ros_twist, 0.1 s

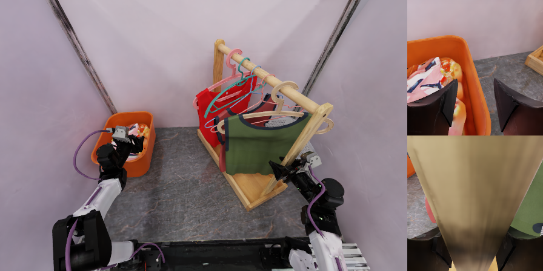R 288 -272 287, 92 38 6, 38 -92 3, 46. L 454 337 263, 98 -18 2, -18 -98 -3, 51. Camera -64 17 848, 66 0 -75, -2 -100 -2

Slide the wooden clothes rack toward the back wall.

right_twist: {linear: {x: -0.062, y: 0.137, z: -0.024}, angular: {x: -0.01, y: 0.07, z: -0.04}}
right_gripper: {position: 0.042}
left_twist: {linear: {x: 0.010, y: 0.042, z: 0.033}, angular: {x: -0.01, y: -0.05, z: 0.00}}
left_gripper: {position: 0.052}
